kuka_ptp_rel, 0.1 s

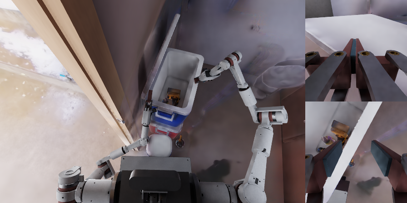R joints -5 61 43 -80 65 110 28, 637 -285 854, 35 9 -93, 20 -98 -2, 49. L joints 62 93 -28 -95 93 54 -3, 525 36 898, 83 -13 54, 52 -16 -84, 0. Camera 41 -2 1716, 46 3 -89, 2 -100 -2

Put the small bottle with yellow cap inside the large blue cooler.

R: PTP_REL {A1 -0.54, A2 -4.52, A3 1.05, A4 -2.26, A5 1.36, A6 0.36, A7 -2.28}
R: GRIP(49.9)
